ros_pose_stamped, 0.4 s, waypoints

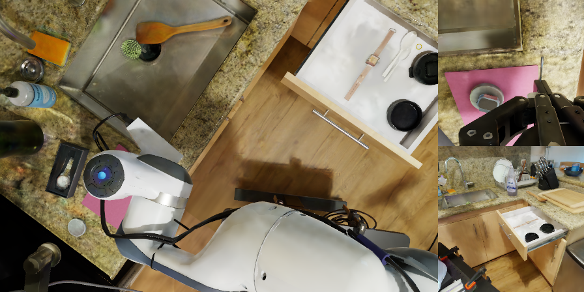R 251 507 77, -17 10 -98, -52 -85 0, 1. Camera 424 258 850, -9 9 -99, 16 -98 -10
pose: {position: {x: 0.2506, y: 0.5075, z: 0.0773}, orientation: {x: -0.958, y: 0.269, z: 0.097, w: 0.027}}
gripper: {position: 0.0014}

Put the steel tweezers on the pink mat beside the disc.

pose: {position: {x: 0.2085, y: 0.5662, z: 0.0514}, orientation: {x: -0.951, y: 0.292, z: 0.093, w: 0.029}}
gripper: {position: 0.0000}
